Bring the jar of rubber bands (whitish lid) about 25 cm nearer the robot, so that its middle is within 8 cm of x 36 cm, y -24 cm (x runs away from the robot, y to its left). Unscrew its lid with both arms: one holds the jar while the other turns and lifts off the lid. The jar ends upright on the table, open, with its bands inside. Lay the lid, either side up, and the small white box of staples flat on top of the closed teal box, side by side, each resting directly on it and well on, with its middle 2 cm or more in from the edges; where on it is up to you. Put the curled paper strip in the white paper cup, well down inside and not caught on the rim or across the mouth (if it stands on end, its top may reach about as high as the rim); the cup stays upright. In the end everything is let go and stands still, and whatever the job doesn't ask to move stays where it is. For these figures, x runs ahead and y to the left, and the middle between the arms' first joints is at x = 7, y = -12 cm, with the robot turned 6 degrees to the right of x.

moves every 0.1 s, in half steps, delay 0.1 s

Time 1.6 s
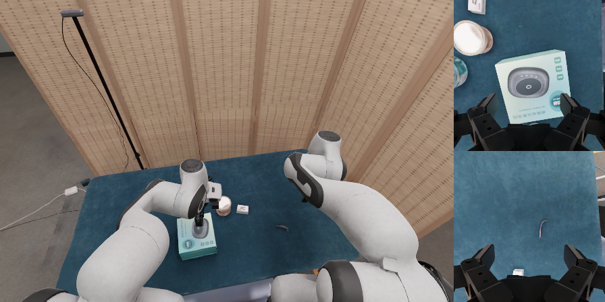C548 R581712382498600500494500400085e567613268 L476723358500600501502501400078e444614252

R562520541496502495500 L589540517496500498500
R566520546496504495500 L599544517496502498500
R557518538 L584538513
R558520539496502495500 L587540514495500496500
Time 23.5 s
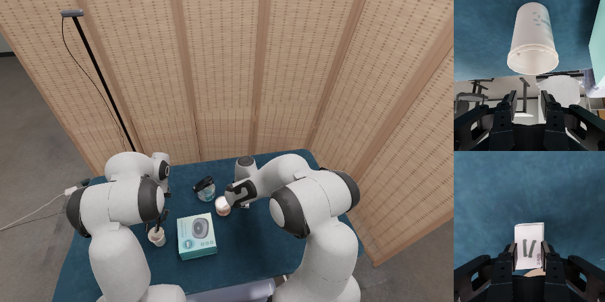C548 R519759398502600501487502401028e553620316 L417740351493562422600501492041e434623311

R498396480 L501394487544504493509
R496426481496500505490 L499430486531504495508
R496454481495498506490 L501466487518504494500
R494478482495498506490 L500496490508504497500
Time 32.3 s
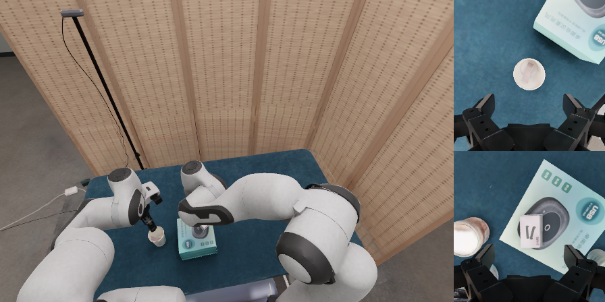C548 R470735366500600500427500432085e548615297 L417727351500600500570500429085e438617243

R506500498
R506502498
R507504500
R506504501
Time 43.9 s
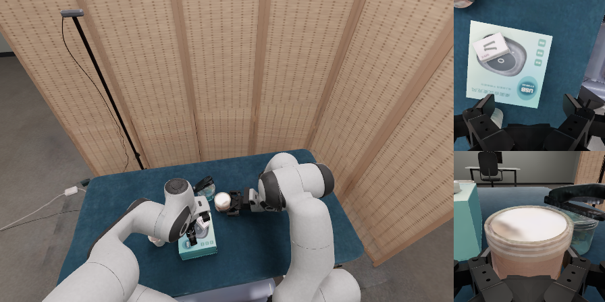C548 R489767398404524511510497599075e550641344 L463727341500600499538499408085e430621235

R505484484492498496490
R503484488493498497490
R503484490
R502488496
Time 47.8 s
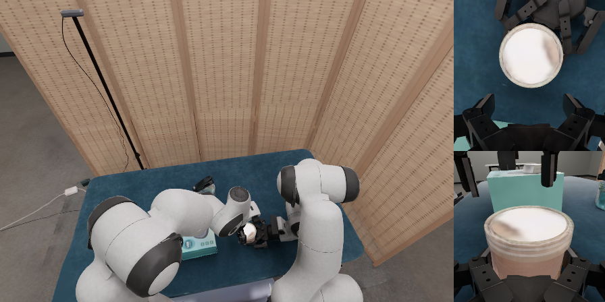C548 R520773358404528500501503600075e564637342 L511758354500600501537501407085e454615291

R503514510508502504490 L521536509
R501510512507502503490 L520534508
R500506510507502503490 L519534509
R500506510506502501490 L516534508
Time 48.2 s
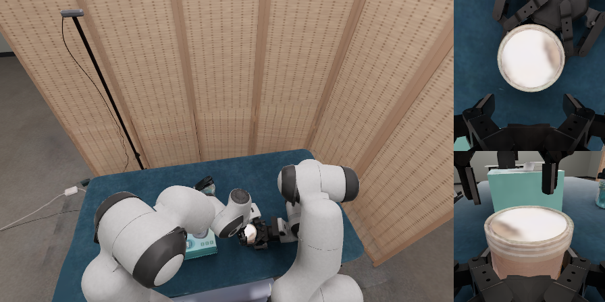C548 R520773358404527501502503600075e565639343 L512761354500600501537501407085e456616294

R501506509506502501490 L515534511
R501506509 L515532511
R501506509 L515526511
R500506507 L514522509
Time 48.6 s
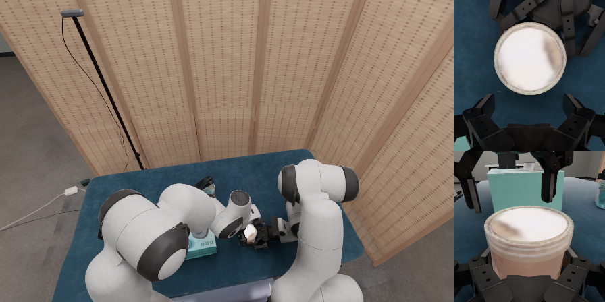C548 R520774359404526501501501600075e565639343 L512764354501600501537500407085e457617297

R500506507 L514518509
R501506504 L514514509
R501506504 L514514509
R501506504 L514514509
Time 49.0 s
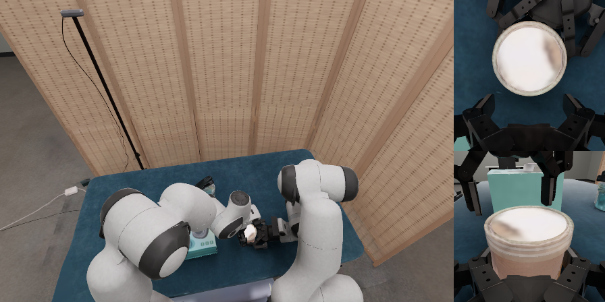C548 R520773359403525502502501600075e565639343 L512764355501600501537500407085e457618298

R501506504 L513514508
R501506502 L511512505
R501506502 L507508503
R500506500
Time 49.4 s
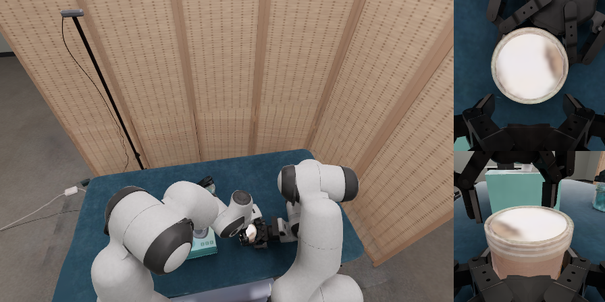C548 R520773360403525502503500600075e565639344 L514766355500600499538499408085e458619300

R502506499 L497496500
R502506499 L496494498
R502506499 L496492498
R502506499 L496492498
R502506499 L496492498
R502506499 L496492498
R502506499 L496492498
R502506499 L496492498
R502506499 L496494498
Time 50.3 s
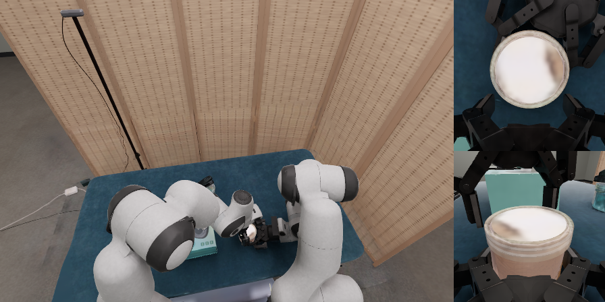C548 R520774360403525503503500600075e565639344 L514766356501600499539499408085e459619301

R502506499 L495496496
R502506499 L495498496
R502506499 L496500495
R502506499 L496502495
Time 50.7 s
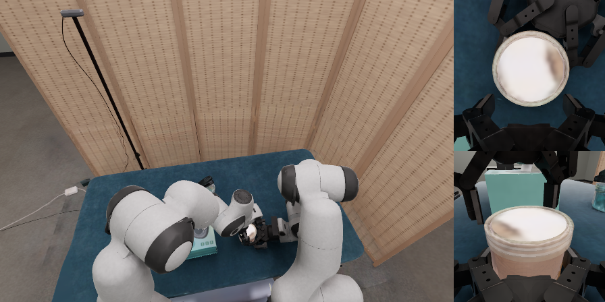C548 R520774360403525503503500600075e565639344 L514765356500600500539500408085e458619300

R502506499 L496502495
R502506499 L496502495
R502506499
R502506499
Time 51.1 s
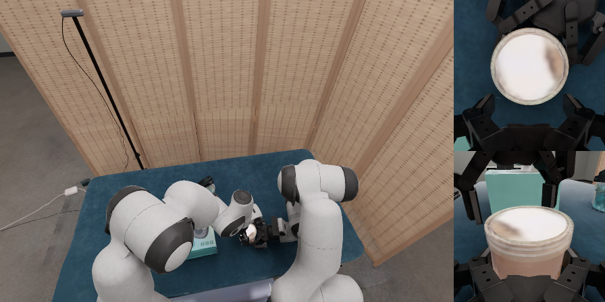C548 R520774360403525503503500600075e565639344 L513766355500600499539499408085e458619300

R502506499
R502506499
R502506499
R502506499
R502506499
R502506499 L515500507
R502506499 L528500512
R502506499 L540500518
R502506499 L551500522
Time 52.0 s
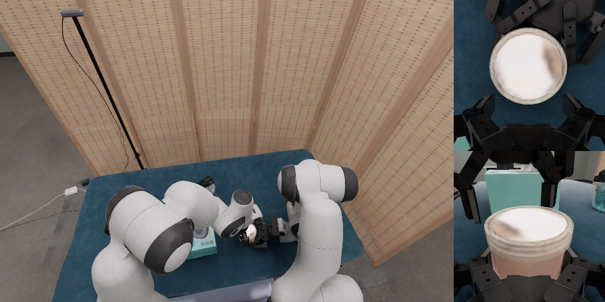C548 R520774360403525503503500600075e565639344 L515765356500600500538500408085e458619300

R502506499 L556504526
R502506499 L558510525
R502506499 L547516520
R502506499 L533520515
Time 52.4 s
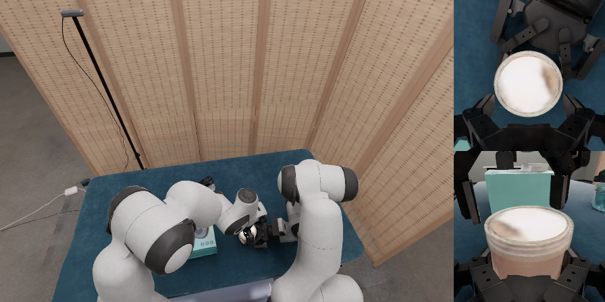C548 R520774360403525503503500600075e565639344 L521763358501600502538501407085e459619300

R502506499 L521522512
R502506499 L514522509
R502506499 L514520509
R502506499 L514518509
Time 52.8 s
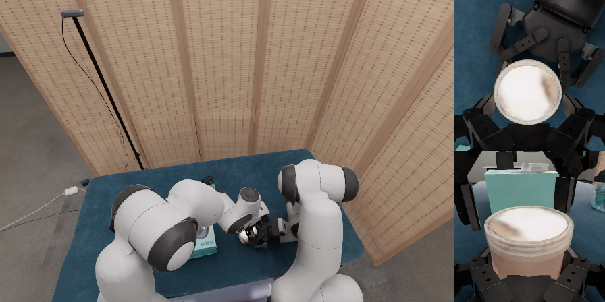C548 R520774360403525503503500600075e565640344 L522763358501600501538501407085e460620301

R502506499 L513518508497498502460
R502506499 L513518508498500501460
R502506499 L511514505498500501460
R499506496 L509512499499500498460e507506510
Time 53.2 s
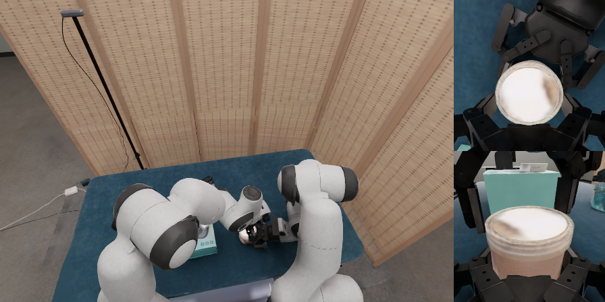C548 R520774360403525503504501600075e565640344 L522763359499600501538501408081e461620302

R499506496 L509512499499500498460
R499506496 L509512499498500497460
R499506496 L509512499
R499506496 L509512499
R499504496 L509512499
R499504496 L509512499
R499504496 L509512499498488497490
R499504496 L509512499498478497490
R499504496 L509512499498468497490
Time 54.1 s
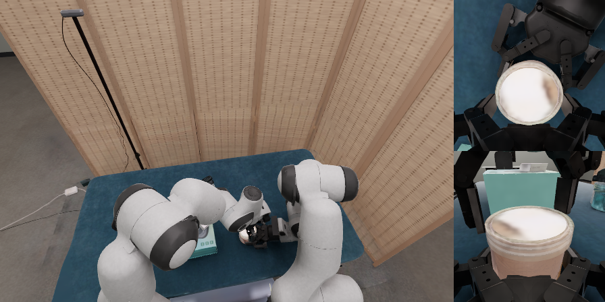C548 R520774360403525503504501600075e565640344 L522763359499600501540501408080e461620302

R499504496 L509512499498460497490
R499504496 L509512499498456497490
R499504496 L507512500499456496490
R499504496 L507512500499456496490
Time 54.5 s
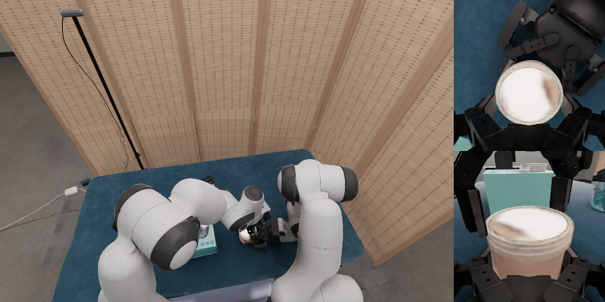C548 R520774360403525503504500600075e565640344 L522763359498600501557502418080e461620302

R501504494 L507512500498456494490
R501504494 L506512501498456494490
R501504494 L506512501498456494490
R501504494 L506512501498456494490
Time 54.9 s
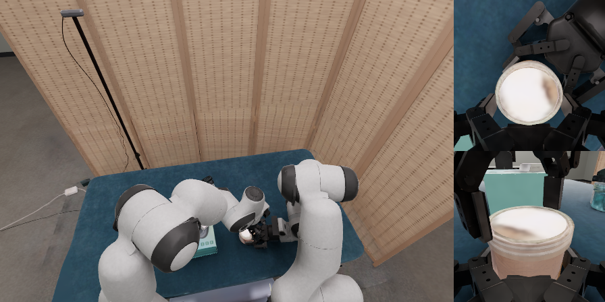C548 R520774360403525503504500600075e565640344 L522763359498600501570502429080e462620301

R501504494 L504512502498456494490
R501504494 L504512502498458494490
R501504494 L504512502498458494490
R500504493 L502512503498458494490
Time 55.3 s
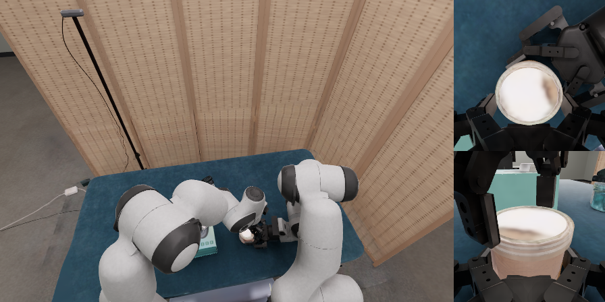C548 R520774360403525503504500600075e565640344 L523763359498600501583503444080e462620301

R500504493 L502512503498458494490
R500504493 L502512503498458494490
R500504493 L501512504498458494490
R500504493 L501512504498458494490
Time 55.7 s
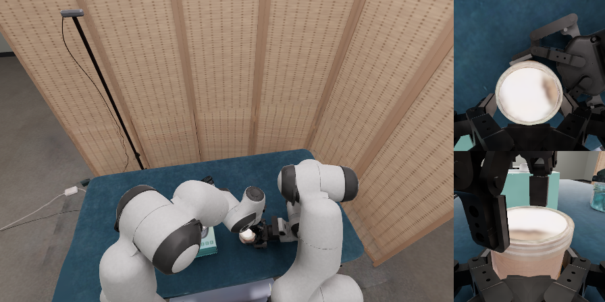C548 R520774360403525503504500600075e565640344 L523763359498600501592502461080e463620301

R500504493 L501512504498458494490
R500504493 L499512506499458496490
R500504493 L499512506499458496490
R500504493 L499512506499458496490
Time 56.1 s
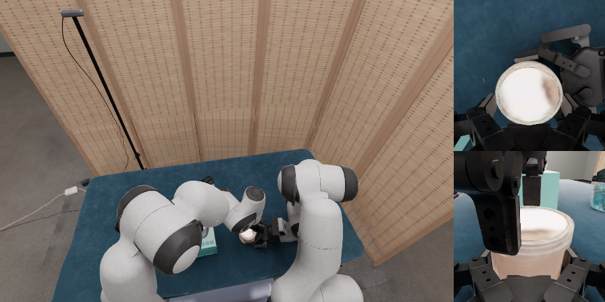C548 R520774360403525503503500600075e565640344 L523763358498600501598502480080e463620300

R500504493 L499512506499458496490
R500504493 L496512505498458494490
R500504493 L496512505498458494490
R500504493 L496512505499460496490
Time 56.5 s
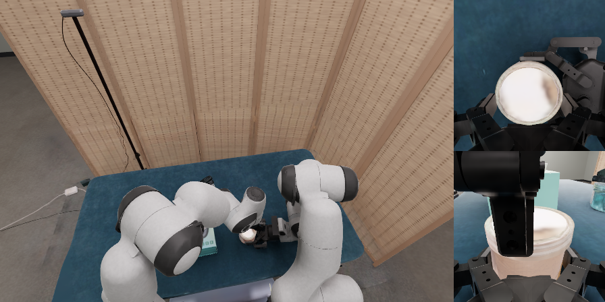C548 R520774360403525503503500600075e565640344 L524763358498600500600502499080e464620300

R500504493 L495512506499458496490
R500504493 L495508506499460496490
R500504493 L494504505499460496490
R500504493 L494492505499464496490
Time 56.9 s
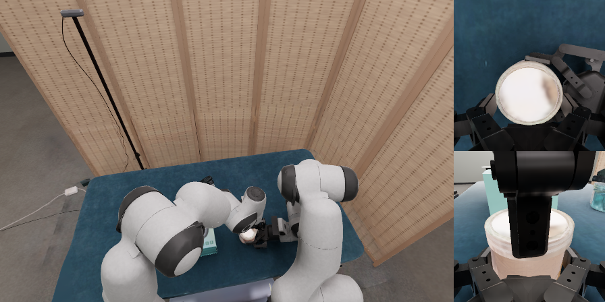C548 R520774360403525503503500600075e565640344 L524763359498600500598502519080e464621300

R500504493 L492480506499466496490
R500504493 L492458506499472496490
R500504493 L492436506499476496490
R500504493 L491404504499484496490
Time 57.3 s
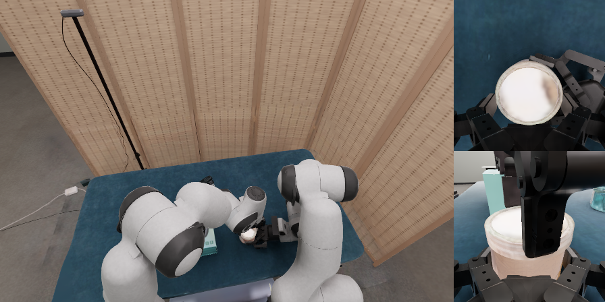C548 R520774360403525503503500600075e565640344 L524762359497600500595503531080e464620299

R500504493 L491378504501488494490
R500504493 L491392504503492493490
R500504493 L488418497503494493490
R500504493 L488452487501496494490
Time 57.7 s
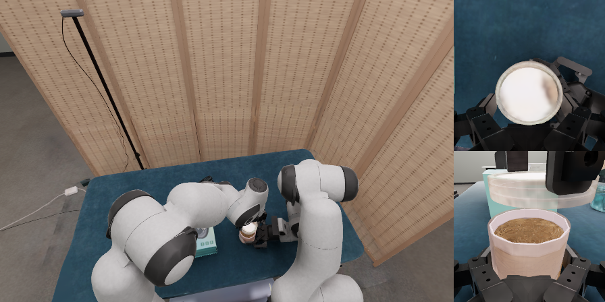C548 R520774360403525503503500600075e565640344 L525750362498600501594502534080e460618295

R500504493 L487476482498496494490
R500504493 L488486479496496495490
R500504493 L488486479496496495490
R500504493 L487486482
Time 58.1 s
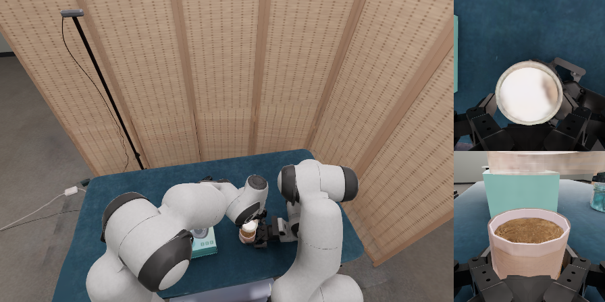C548 R520774360403525503503500600075e565640344 L525749361499600500593501536080e459617292

R500504493 L488484487
R500504493 L491486491
R500504493 L494490495
R500504493 L497496500
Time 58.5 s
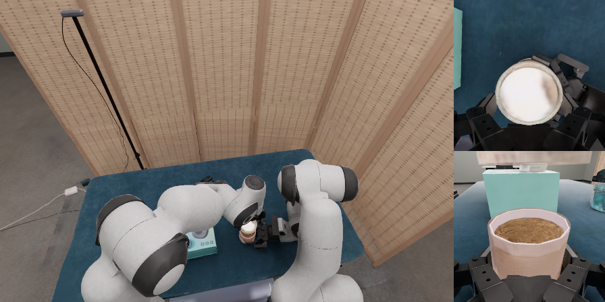C548 R520774360403525503503500600075e565640344 L523747359500600500593500536080e457616290

R500504493
R500504493 L502504503
R500504493 L504506502
R500504493 L504506502
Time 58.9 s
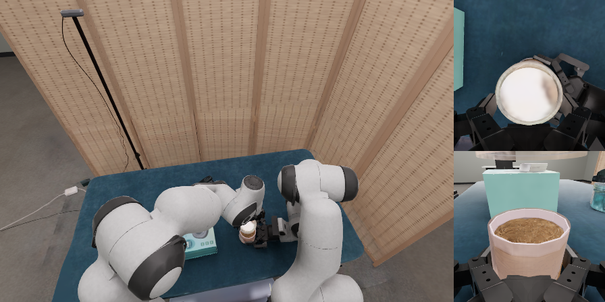C548 R520774360403525503503500600075e565640344 L523746359500600500594500535080e456615289

R500504493 L504506502
R500504493 L504506502
R500504493 L504506502
R500504493 L504506502
R500504493 L504504502
R500504493 L505504504
R500504493 L505502504
R500504493 L505500504
R500504493 L506498505
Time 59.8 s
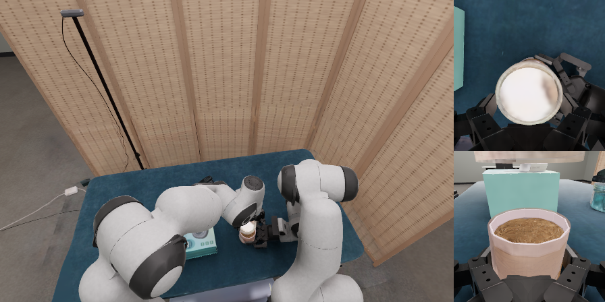C548 R520774360403525503503500600075e565640344 L522747359500600500594500535080e456615290

R500504493 L506498505
R500504493 L504498505
R500504493
R500504493
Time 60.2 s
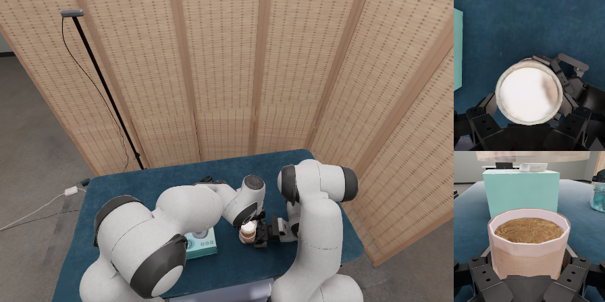C548 R520774360403525503503500600075e565640344 L523747359500600500594500535080e457616290

R500504493
R500504493
R500502493 L475496493
R500500493 L452494488
R500500493 L423490482
R500500493 L400486474
R500500493 L397478471
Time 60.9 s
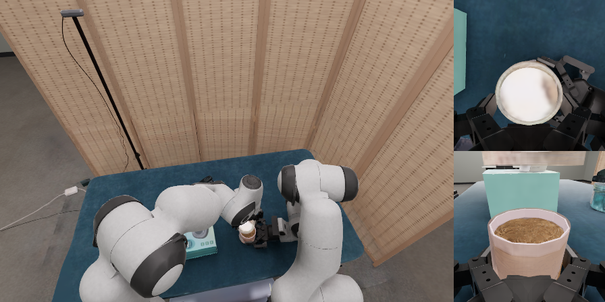C548 R520774360403525503503500600075e565640344 L518748359499600499594501535080e455615289

R500500493 L391474465
R500500493 L389474462
R500500493 L387476461
R500500493 L385480460
